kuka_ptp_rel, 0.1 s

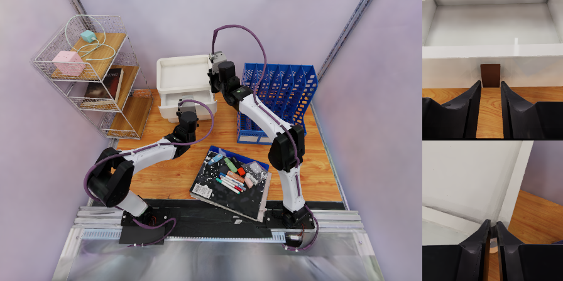R joints 33 125 121 -12 6 2, 553 27 271, 86 42 -29, 44 -90 0, 8. L joints -36 91 53 24 -42 -9, 423 132 197, 98 12 -18, 12 -99 -1, 20. Camera -114 11 860, 51 2 -86, 2 -100 -1

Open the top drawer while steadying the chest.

R: PTP_REL {A1 0.06, A2 -0.05, A3 -0.29, A4 0.50, A5 0.11, A6 -0.18}
R: GRIP(7.2)
L: PTP_REL {A1 -1.66, A2 -1.56, A3 -1.08, A4 -0.85, A5 -1.41, A6 -0.56}
L: GRIP(0.0)
